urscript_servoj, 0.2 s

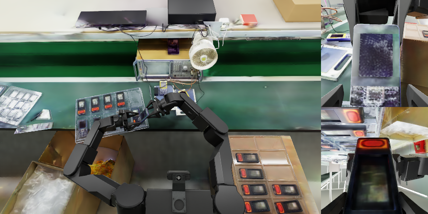R joints -84 2 69 -50 89 -58 -51, 488 163 898, -23 85 -48, -97 -26 0, 53. L joints 58 -58 -55 79 83 -59 -16, 472 222 862, 26 -96 -9, -96 -27 2, 67. Camera -123 48 1860, 56 3 -83, 2 -100 -3
servoj([-1.4642, 0.0371, 1.2098, -0.8691, 1.5511, -1.0171, -0.8839]) # right
rq_move(119) # right
servoj([1.0209, -1.0155, -0.9549, 1.3843, 1.4399, -1.0257, -0.2710]) # left
rq_move(83) # left

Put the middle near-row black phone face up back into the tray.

rq_move(148) # right
servoj([1.0323, -0.9986, -0.9521, 1.3937, 1.4236, -1.0112, -0.2768]) # left
rq_move(82) # left
